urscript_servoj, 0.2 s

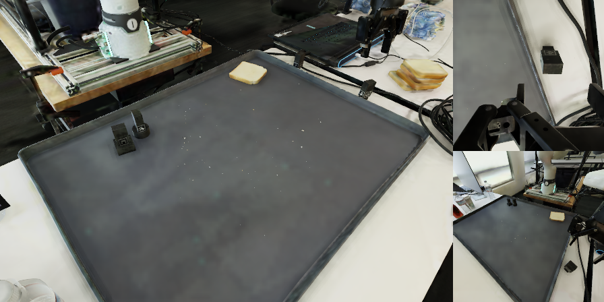R joints 34 41 -1 -82 -13 132 61, 651 397 134, 19 -5 -98, 31 95 1, 70. Camera 893 -380 466, -50 48 -72, 67 74 3
servoj([0.5971, 0.7216, -0.0147, -1.4315, -0.2319, 2.2995, 1.0595])
rq_move(53)

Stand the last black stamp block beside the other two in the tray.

servoj([0.6160, 0.7721, -0.0237, -1.3817, -0.2447, 2.2856, 1.0903])
rq_move(55)
